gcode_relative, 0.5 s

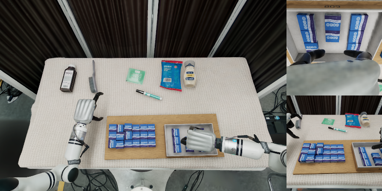R 333 -217 91, 26 1 -97, -4 100 0, 38, tips -3 95 121, -14 130 140, -19 78 87, -34 80 74, -52 78 70. L 480 196 90, 41 -56 -72, 85 -4 52, 105, tips 9 67 142, 20 161 140, 24 79 86, 38 78 74, 53 77 64. Camera 198 -2 873, 40 0 -92, 1 -100 0

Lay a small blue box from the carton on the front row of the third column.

T1 G91 G1 X-1.1 Y-1.0 Z-18.8 A-0.2 B0.0 C-0.1 S45.4
T2 G91 G1 X0.0 Y0.0 Z0.0 A0.0 B0.0 C0.0 S105.0
